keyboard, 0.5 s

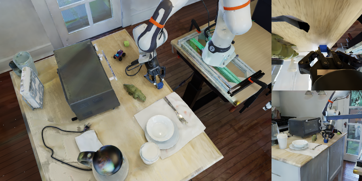R 143 993 664, 36 75 -56, 86 -3 52, 32. Camera 1015, 1 85 53, 100 -1 0

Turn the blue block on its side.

> x32
